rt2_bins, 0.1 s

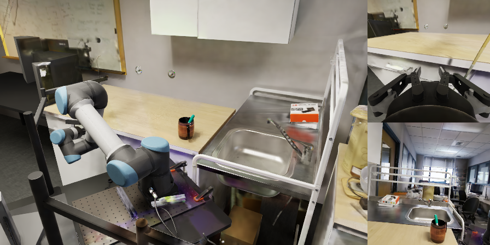R 702 148 -30, 68 -65 -33, -68 -73 2, 51. Camera -890 395 748, 77 -46 -44, -51 -86 0

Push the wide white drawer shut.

1 128 128 128 128 128 128 102
